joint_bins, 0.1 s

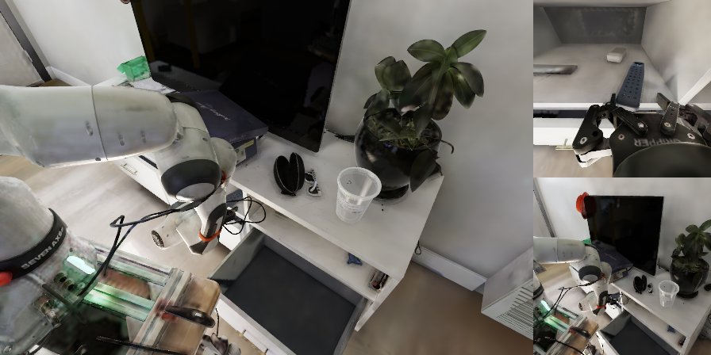R joints -46 99 20 -98 159 105 -26, 505 -109 313, 88 -28 -39, -30 -95 1, 87. Camera -113 -480 1203, 65 22 -72, 32 -95 0

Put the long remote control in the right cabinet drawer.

127 128 128 128 127 128 128 255
